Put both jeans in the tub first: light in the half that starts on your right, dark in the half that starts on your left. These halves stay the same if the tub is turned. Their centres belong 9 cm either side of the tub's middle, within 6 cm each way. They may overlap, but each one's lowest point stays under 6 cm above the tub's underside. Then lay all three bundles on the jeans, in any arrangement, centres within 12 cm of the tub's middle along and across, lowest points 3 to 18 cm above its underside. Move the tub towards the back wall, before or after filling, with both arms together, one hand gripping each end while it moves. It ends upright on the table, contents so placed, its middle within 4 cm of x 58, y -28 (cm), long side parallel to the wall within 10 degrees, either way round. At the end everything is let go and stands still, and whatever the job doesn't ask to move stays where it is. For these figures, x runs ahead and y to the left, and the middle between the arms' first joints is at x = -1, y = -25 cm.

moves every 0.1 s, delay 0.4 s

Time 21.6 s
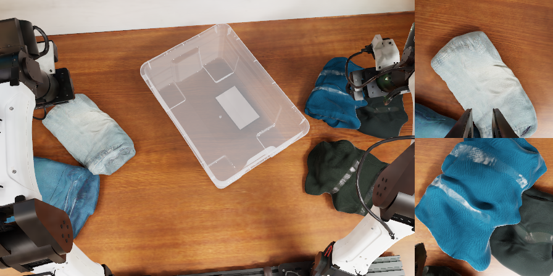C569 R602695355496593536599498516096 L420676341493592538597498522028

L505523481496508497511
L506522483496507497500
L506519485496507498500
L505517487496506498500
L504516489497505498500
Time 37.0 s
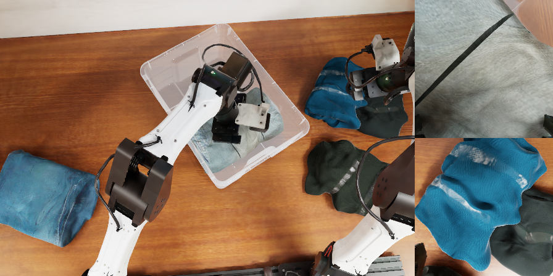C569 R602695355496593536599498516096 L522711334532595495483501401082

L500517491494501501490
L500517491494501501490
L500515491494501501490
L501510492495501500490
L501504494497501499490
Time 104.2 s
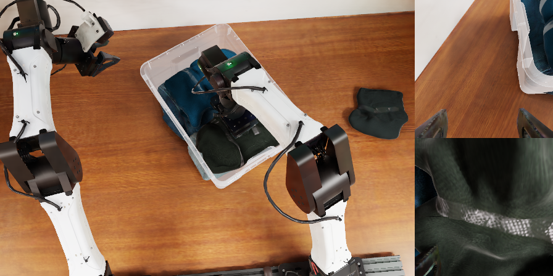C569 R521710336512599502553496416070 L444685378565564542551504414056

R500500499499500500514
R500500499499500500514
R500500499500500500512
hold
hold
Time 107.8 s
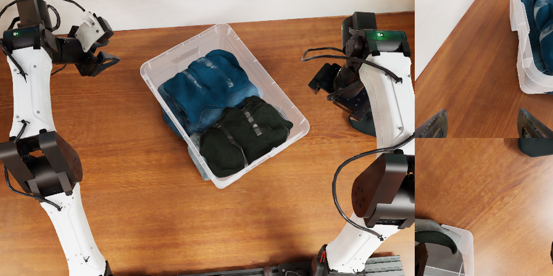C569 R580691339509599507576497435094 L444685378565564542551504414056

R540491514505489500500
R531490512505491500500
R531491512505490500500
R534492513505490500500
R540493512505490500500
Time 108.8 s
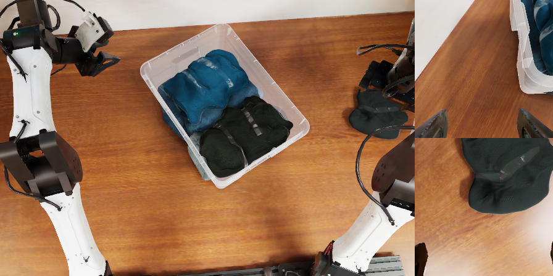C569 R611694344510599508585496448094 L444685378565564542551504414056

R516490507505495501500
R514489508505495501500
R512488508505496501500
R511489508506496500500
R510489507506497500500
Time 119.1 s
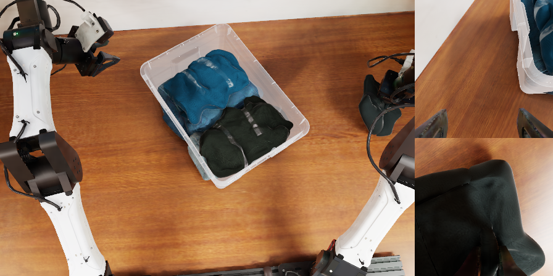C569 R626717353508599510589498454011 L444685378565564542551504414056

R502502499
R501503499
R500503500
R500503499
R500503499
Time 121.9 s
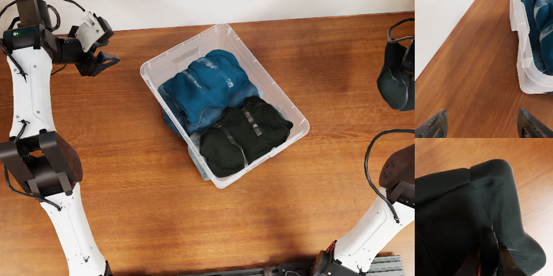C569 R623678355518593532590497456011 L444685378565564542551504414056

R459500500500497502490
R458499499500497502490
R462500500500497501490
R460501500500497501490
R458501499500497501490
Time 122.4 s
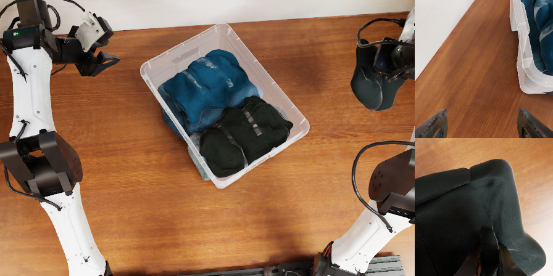C569 R606676355514593533594499465011 L444685378565564542551504414056

R464502498500498501490
R461501498500497502490
R459501498500497502490
R463501498
R460501498500497501490
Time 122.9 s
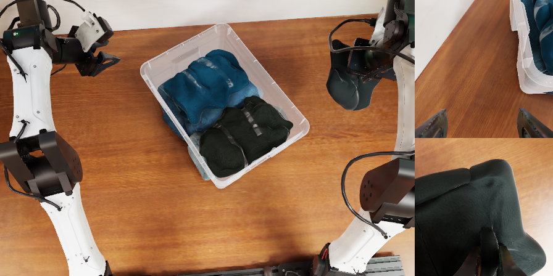C569 R590676355510593535596500472011 L444685378565564542551504414056

R460501498500497501490
R464501498
R461501498500498501490
R460501498500498501490
R464501498500498501490
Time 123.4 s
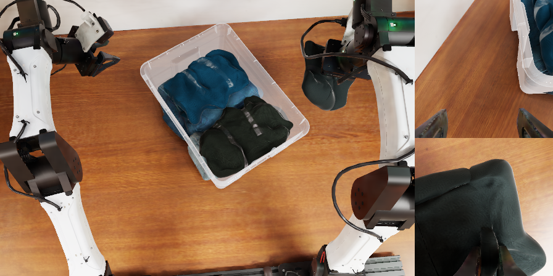C569 R575675355506593536598502479011 L444685378565564542551504414056

R462501499500497501490
R460500499500497501490
R464500500
R460500502500498501490
R459502502500498501490
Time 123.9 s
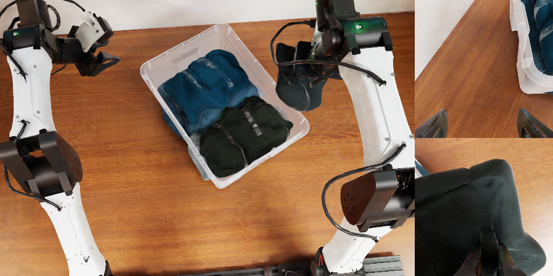C569 R560675355502593536599503486011 L444685378565564542551504414056

R463506503499498501490
R461510502497497500490
R459510503497497500490
R462510503498497500490
R459510502498497500490
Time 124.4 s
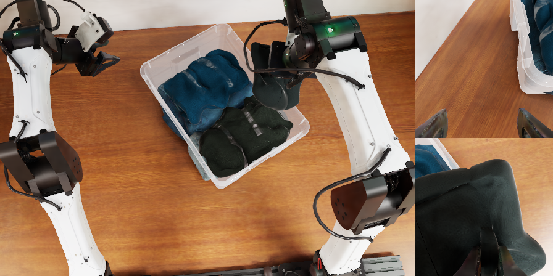C569 R545672355498592539600505493011 L444685378565564542551504414056

R458509502498497500490
R462510502498498500490
R462519500495498499490
R463527500493498498490
R471539501491499496490
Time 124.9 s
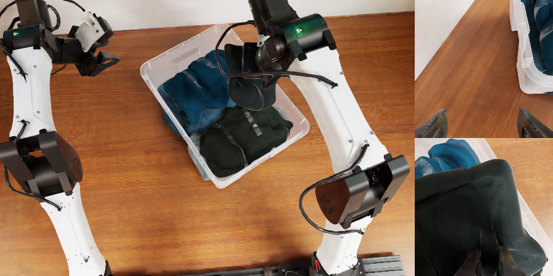C569 R530672355494592539600506500011 L444685378565564542551504414056

R480547500488500494490
R490546500488501493490
R493541501490501494490
R493534500492501495490
R494524499494501496490
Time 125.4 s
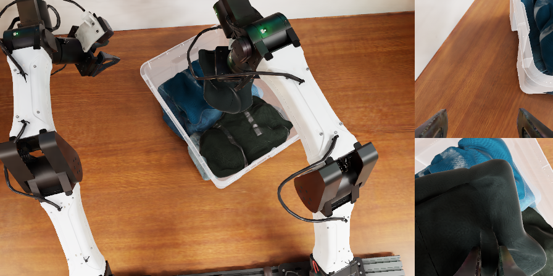C569 R518678355493594534600505505011 L444685378565564542551504414056

R494522499495501497490
R494522499495501497490
R494524499495501497490
R494526499494501496490
R494525498494501496490
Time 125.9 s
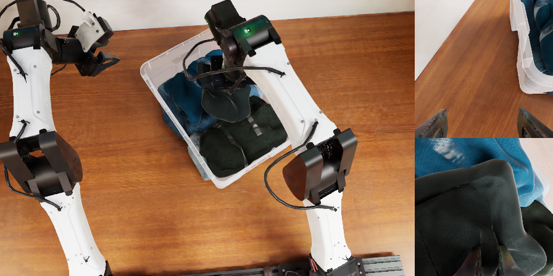C569 R517689355498597524600501504011 L444685378565564542551504414056

R494524499494501496490
R494522499495501497490
R494520499496501497490
R494517498496501497490
R494516498497500498490
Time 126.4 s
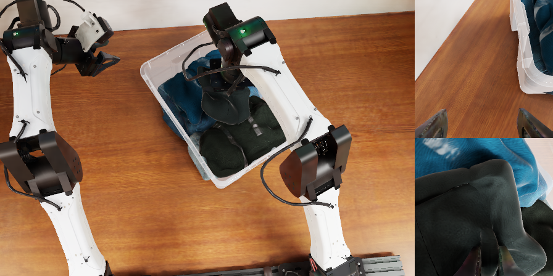C569 R517693354500598520600499504011 L444685378565564542551504414056

R494515498497500498490
R495516498497500498490
R495516498497500498490
R495515498497500498490
R495512498497500499490
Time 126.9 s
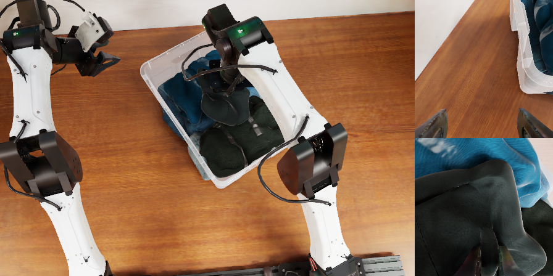C569 R517694355501598519600498504011 L444685378565564542551504414056

R495509498
R497506498
R498503499
hold
hold
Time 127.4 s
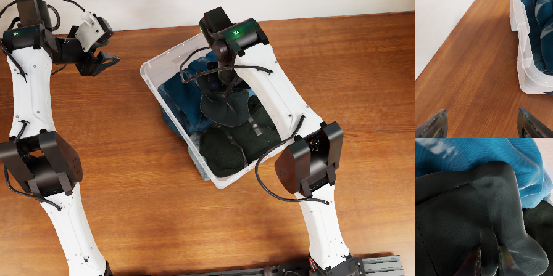C569 R517697354503598518600496504011 L444685378565564542551504414056

hold
hold
R500500499500500500532
R500500499500500500532
R500500499500500500521
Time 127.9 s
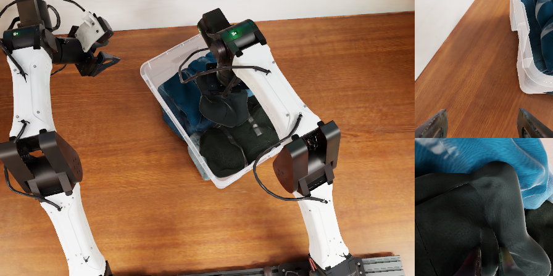C569 R516698354503599517600496504011 L444685378565564542551504414056

hold
R502498500
R502498500
R502483498504500502500
R502467496509500504500
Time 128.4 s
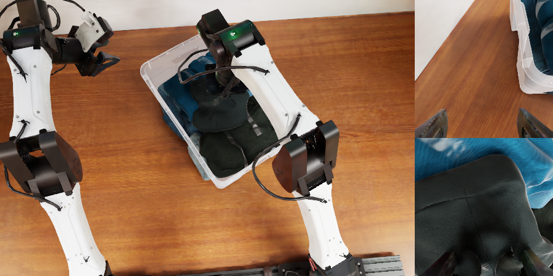C569 R516699354502599516600497504041 L444685378565564542551504414056

R502457494511500505500
R501444493514500507500
R501437494516501508500
R501445494514501507500
R507455489512505504514
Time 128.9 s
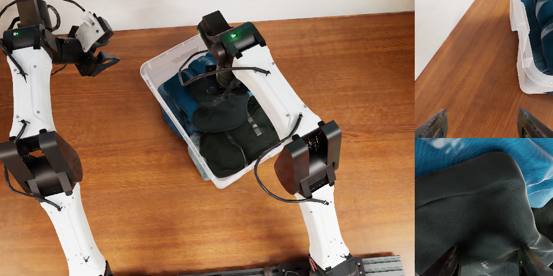C569 R516698353502599517600498504041 L444685378565564542551504414056

R511464483510510502514
R518476477508517498507
R523482476507522496500
R527489476508526495500
R529493477509529495500
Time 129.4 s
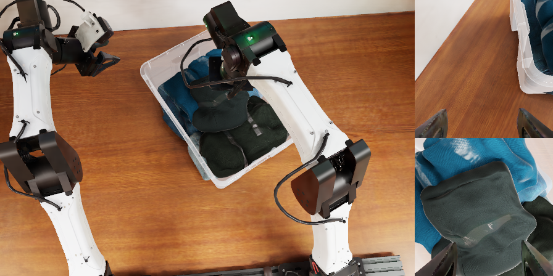C569 R515682351495595531600505502051 L444685378565564542551504414056

R530493476510530495500
R530491476511530495500
R530491477512530495500
R530492477512531495500
R530492479511529495500 L515500501
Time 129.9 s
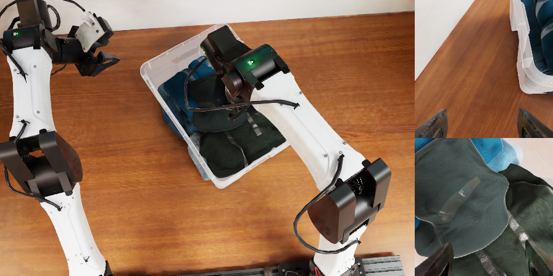C569 R522683339509594532597498478054 L444685378565564542551504414056

R528492480511527495500 L530501503499500499500
R525491484510523496500 L536499502
R524491483510522496500 L544489502498499499500
R523492484510521496500 L542483502
R522492484510519496500 L537482502500497500500
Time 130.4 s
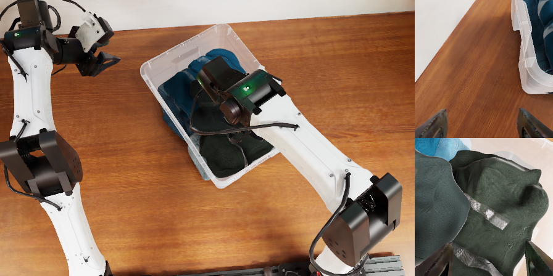C569 R530685329526591532586494449054 L444686378565564542551505414056

R517490490509514497500 L524484500500497501500
R515489492509512498500 L519487500499496501500
R515489493508510497500 L516487500500496501500
R515490492507509497500 L518486500501497500500
R513490493507508497500 L518485500
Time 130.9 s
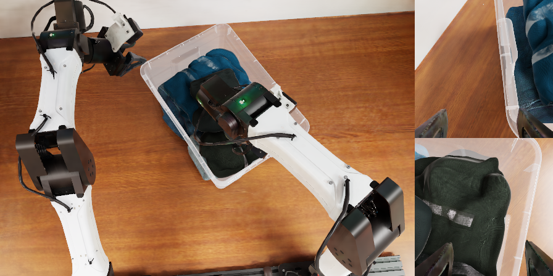C569 R537687320540588527568492427054 L461689380566564539549501413056

R512490494506507497500 L516485500
R512489495506506498500 L513485500
R512490496506505498500 L512485499
R512490496506504497500 L512484499
R511490496506504497500 L512484499501498501500
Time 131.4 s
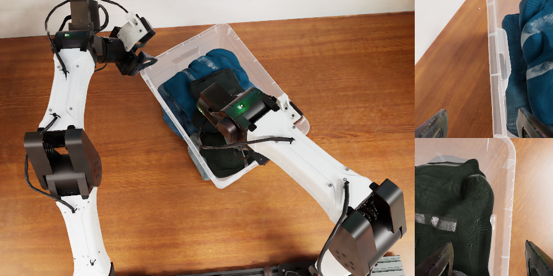C569 R540688317544586524559492419054 L467690380566565539551500414056

R510489497505503497500 L510484499
R509489498505502498500 L507483500
R508488500505501498500 L505483500
R508488500505500498500 L504482500
R508488500505500498500 L504482500503499500500
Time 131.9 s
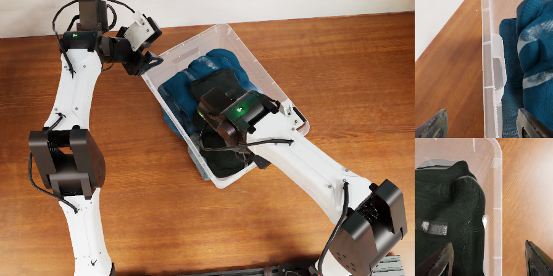C569 R541688315547585522553493416054 L471691380565565538551499414056

R508488500505500498500 L504482500503499500500
R506490501504500498500 L503483500503500500500
R504495501 L502487500
R502499501 L501493501
L500498501
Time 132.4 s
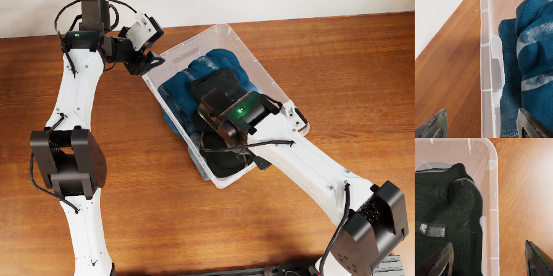C569 R542688315547585523552494415054 L472691380565566538552498415056

hold
hold
hold
hold
hold
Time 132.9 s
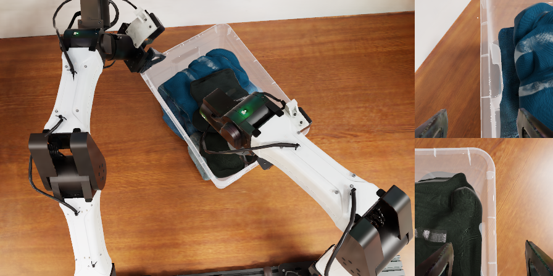C569 R543685315549583526552496415054 L472686380565565540552501415056

hold
R499513498 L510512505
R499525496 L519521510
R499527496 L522526512
R499524498 L520536511496499500500
R498520500 L514543512495498500500
R498517501 L509544512494498501500
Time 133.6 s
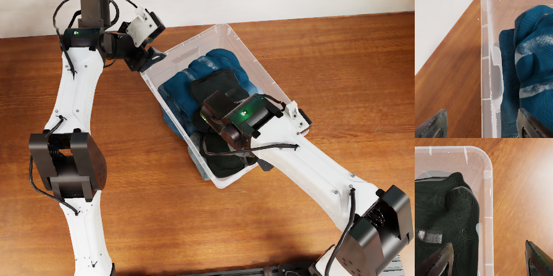C569 R544686314550583525552495415054 L473686380565564541552501415056

R498511501 L505537508494498501500
R498510501 L505533508495499500500
R498510502 L505530507496499500500
R498511502 L506531507496499500500
R498510502 L506532507496499500500
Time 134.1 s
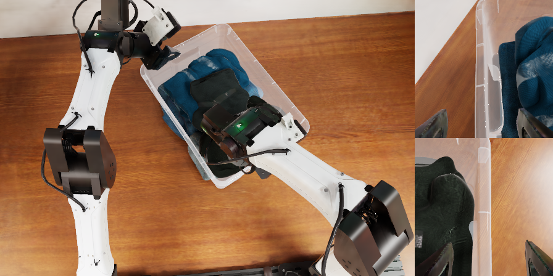C569 R544697313550583525552494415054 L481689384565563542551504414056

R498510502 L506532507496499500500
R498511502 L505531507496499500500
R498511502 L505531507496499501500
R498509501 L503529506496499501500
R498507502 L501528504496500501500
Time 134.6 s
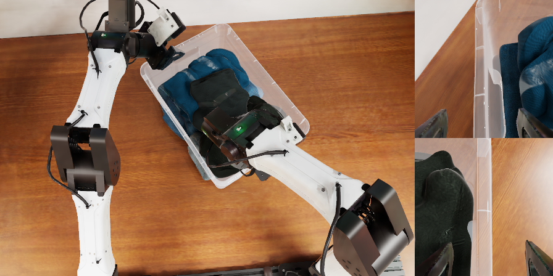C569 R544700313550583525552495415054 L484692386565563542552504414056

R498506502 L500527503496500500500
R498506502 L499527501496500500500
R498506502 L499528501495500500500
R498505502 L499528500495500500500
R498505501 L499524500496500500500
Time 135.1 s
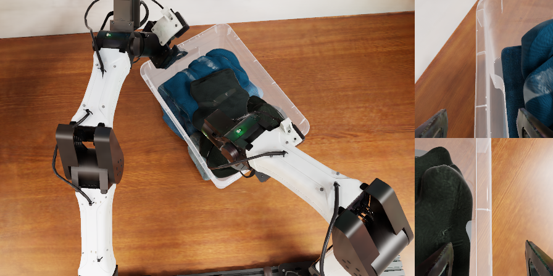C569 R544701313549583526552495415054 L486693388565563542552504415056

R499505501499500500460 L499514500498500500460
R499504501499500500460 L499507500499500500460
R500502500499500500466 L499508499498500500466
R500501499499500500484 L496510499498499502483
R500501500499500500486 L497511498499501502487
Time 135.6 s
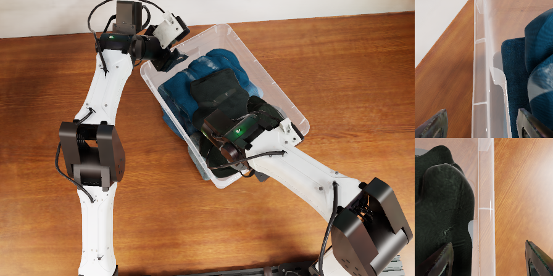C569 R544702313549583526552496415054 L486698388565564541552502414056

R500501500499500500486 L497511498499501502487
R500501500499500500486 L497510498499501502487
L498510498
L499510498
L499510498
L499510498
L498510498
L498510498
L498510498
L499510498
L499510498
L499510498
L498510498
L498510498
L499510498
R499494500 L499499498
R499487500 L499489498
R498481501 L498481499
R498475501 L498475500
R500471505501497501490 L496469500503499502490
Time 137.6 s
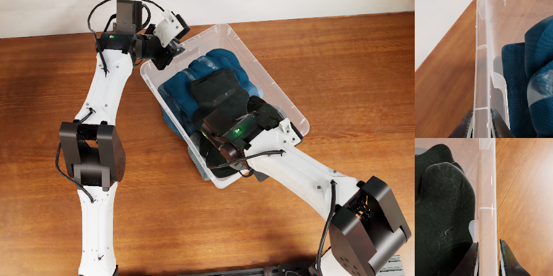C569 R544703313549583526552496414014 L487697389566563541553501415013

R503470509502496502490 L495464502505498502490
R503473510502496502490 L496465503507499502490
R503475509503497502490 L497465504508499502490
R502477508504497502490 L498465503509500502490
R501478508504498502490 L498465503509501502490
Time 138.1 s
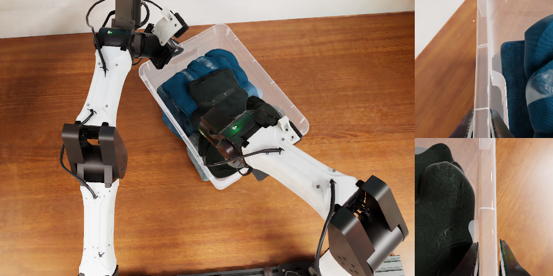C569 R543700312550583524552493415014 L485698388565566538554495416013

R501478508504498502490 L498466502509501502490
R501478508504498502490 L498466503509501502490
R501481507504498502490 L499466503509501502490
R500484506505499502490 L500466503510502502490
R500486505505499502490 L501467503510502502490
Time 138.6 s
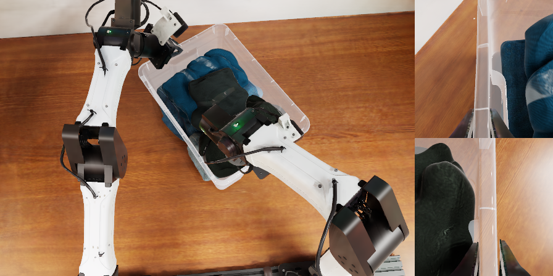C569 R544699313550583523553492416014 L485698388564567537555493417013

R501487505505500501490 L503468503510503502490
R501489505505500500490 L503469503510503502490
R501492505505500499490 L504470504510503501490
R503494504505500498490 L504471504510503500490
R503495504504500498490 L505473504509503500490
